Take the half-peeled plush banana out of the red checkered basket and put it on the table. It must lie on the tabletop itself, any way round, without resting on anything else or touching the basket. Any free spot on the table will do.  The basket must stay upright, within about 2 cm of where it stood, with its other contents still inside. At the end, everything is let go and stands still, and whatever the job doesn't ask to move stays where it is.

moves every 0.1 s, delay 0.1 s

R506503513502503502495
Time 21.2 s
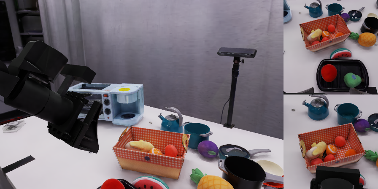C516 R465557358550566556574501433073

R513506525504507505495
R525511549508513510500
R533518567511518513500
R538522578513522516500
R540521581515525517500
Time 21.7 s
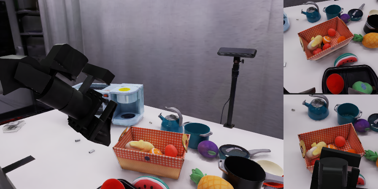C516 R474562376549568554563514424067

R541519582517527517500
R540519581517527517500
R538525578515525515500
R535531576512522514500
R529535564509518514500
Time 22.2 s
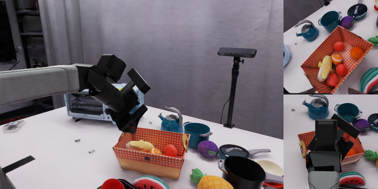C516 R490567406553566553537538415067

R522538552506516514500
R513535532502512512500
R506531519499510510500
R498527505496506509500
R495523499495504507500
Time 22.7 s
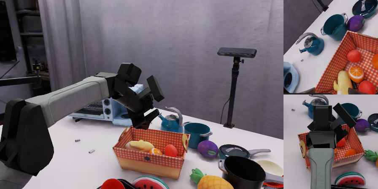C516 R501573426556564553519552417067

R493524496494502506500
R494524496494501505500
R495524497494501504500
R495524497494501504500
R495522498495500504500
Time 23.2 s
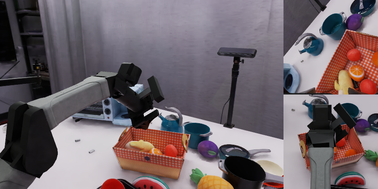C516 R500574426555566551517551416067

R496520498496500503500
R498516499497500503500
R500509499
R501497501
R502490502
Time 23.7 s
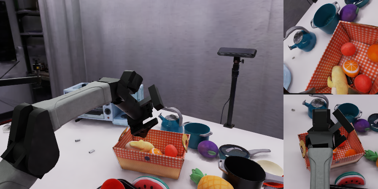C516 R499582425552571547514547413067

R502489502502500498500
R502489502502500498500
R501490502
R500498500
R500503499
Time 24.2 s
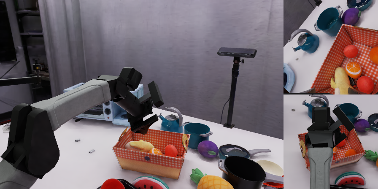C516 R499578425553569549515549414067

R500504499
R500504499
R500503499
R500503499
R500503500
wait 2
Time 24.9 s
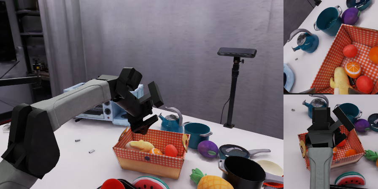C516 R499579425553570548515548414067

R504520505499500501500
R508538509497500501500
R510548512
R512550514
R509538513500500499500
R507525513502500498500
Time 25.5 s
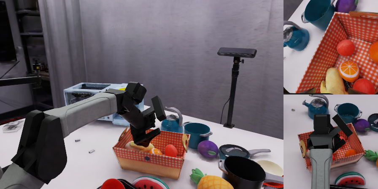C516 R501597427550575543512544411067

R504515512502500497500
R502512512502500498500
R500512511
R499512509
R499508508502500499500
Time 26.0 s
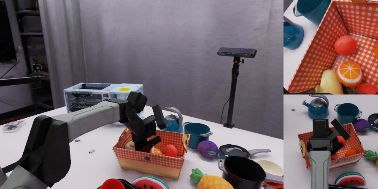C516 R501603430551575543513542410067

R500508508
R499507507
R499509507
R499509505
R500506504
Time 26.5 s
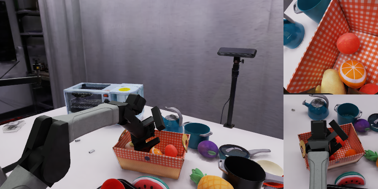C516 R500605431551574544514543411067

R500506503
R500505503
R500505503
R500505502
R500504502
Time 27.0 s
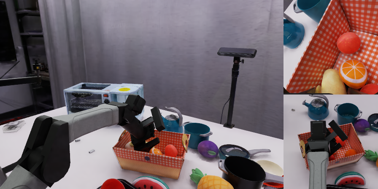C516 R500605432551574544513544411067

R500502501
hold
hold
hold
R500499499499500500485
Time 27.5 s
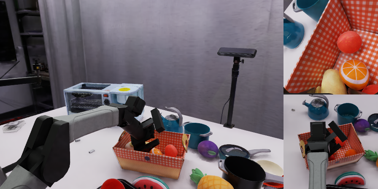C516 R500606432551573544513544411067

R500499499499500500485
R500499499499500500490
R501500498
R501500498
R500500498
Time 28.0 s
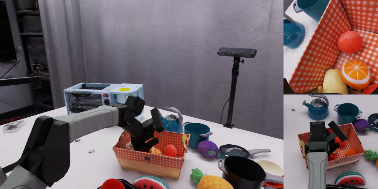C516 R500606432552573544513544411056

R500500498499500500470
hold
R501500498499500500473
R501500499499500500473
R500500499499500500474
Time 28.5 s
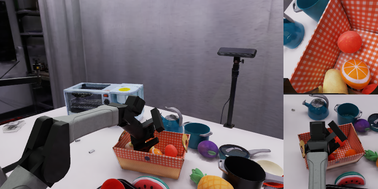C516 R500606432551574544513544411053

hold
R503494500501500499490
R506488500503500498490
R508477500505500497490
R509465501507499496490
R511448501509499494490
R513431500512499492490
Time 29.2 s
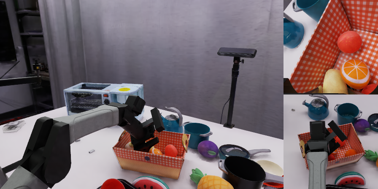C516 R500606432551574544514543411052

R513403498517500489490
R511377496521500487490
R499355495525500485490
R487346495527499483490
R464367492524499486490
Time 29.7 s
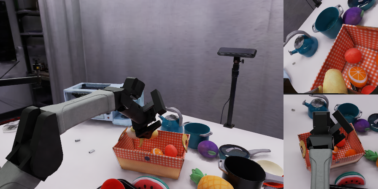C516 R503576428559562552517554417052

R447391490520499489490
R430437494512499496490
R423470498507499500490
R424492498504500503490
R428501493502502505490
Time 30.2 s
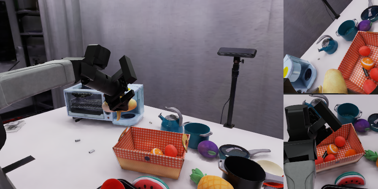C516 R480555425560554559524559422052

R434508492502503505490
R437512491502504505490
R451528492499504505490
R465541496497505506490
R484548498496505505490
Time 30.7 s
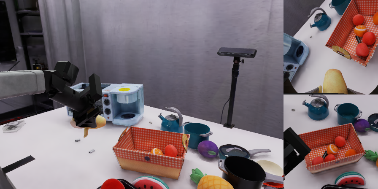C516 R452571422555565553521550416052

R496552501497505505490
R502552504498504504490
R502551506498503504490
R503535508501502503490
R503519510505502502490
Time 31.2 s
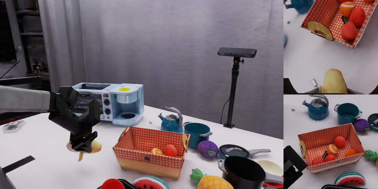C516 R448597419552576540516537409052

R503503511507502501490
R503495511508502501490
R502493511508502501490
R502494510507502501490
R502494509507501501490
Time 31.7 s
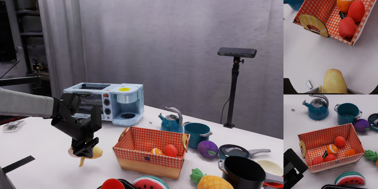C516 R448599419552576540515538409052

R502494509507501501490
R501495507506501501490
R500497504504501501490
R499498501
R498498500
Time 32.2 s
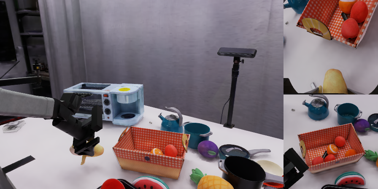C516 R449598422552574543514543411052

R499498500
R499498499
R499497499
R500497499
R500497500
R500497500
R500497500
R500497500
R499506500
R500516499499499500490
R500523499
R500526500
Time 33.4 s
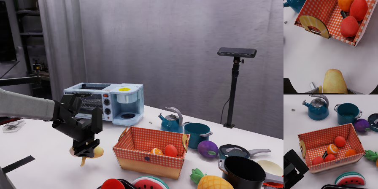C516 R449601421552574543513542410052

R501523503
R501521504501500500490
R501518504
R501517502
R501516501
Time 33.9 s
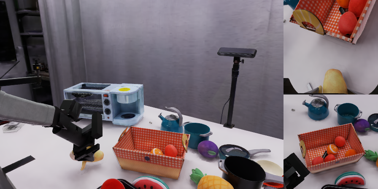C516 R449604421552573545514545412052

R500516501
R500516500
R500516499497500500490
R500515499497500500490
R500510498
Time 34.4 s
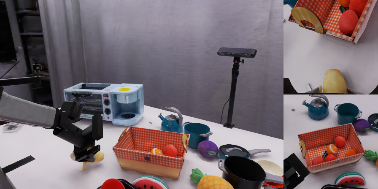C516 R449607422552573544514544411052

R500503500
hold
hold
R500499500500500500522
R501499500500500500522
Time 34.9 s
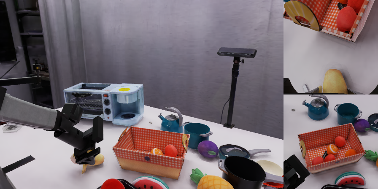C516 R449608422552574544514543411053

R501499500500500500521
hold
hold
hold
hold
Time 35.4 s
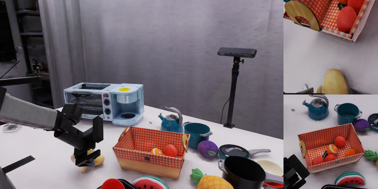C516 R449608422552574544514543411074

R494486495501500500500
R488472490502500499500
R483459485
R481446480
R480438483
R482439483
R488455486500501500500
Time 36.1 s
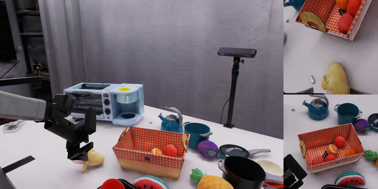C516 R443594417552573545515544411074

R492467489498501501500
R494479490
R495485492
R495487494
R496486496
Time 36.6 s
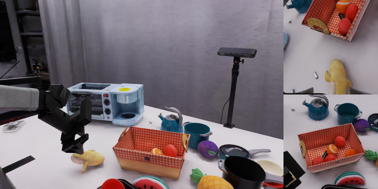C516 R442590415551575542514541410074

R496485498
R496484499503501499500
R497484500503501499500
R498484501504501499500
R501487501503500499500
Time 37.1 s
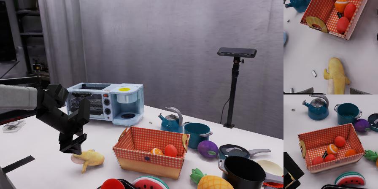C516 R441588414551575542514542410074

R502494500
hold
R501504500
R501504500
R501504500
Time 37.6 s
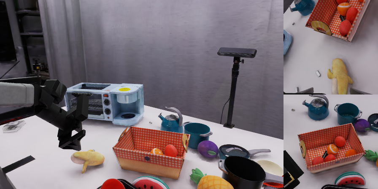C516 R441585414552573544514544411074

R501504500
R500504500
R500504500
R500504500
R500504500
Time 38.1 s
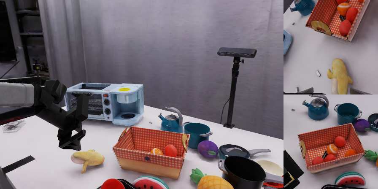C516 R441585414552573544514544411074

R500504500
R500503500
R500503500
R500503500
R500503500
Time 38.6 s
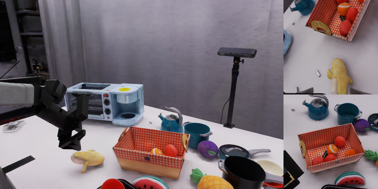C516 R441585414552573544514543411074

R500503500
R500503500
R500503501
R500503501
R500503500
R500503500
done
